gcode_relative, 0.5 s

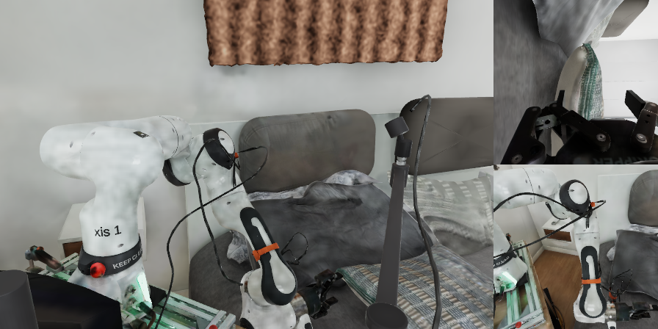R 485 -390 111, 88 -47 -7, 4 -7 100, 88. Camera -457 -546 830, 84 43 -33, 45 -89 0

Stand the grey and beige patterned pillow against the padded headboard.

G91 G1 X5.5 Y-2.4 Z-8.9 A-0.5 B0.5 C-0.1 S88.4
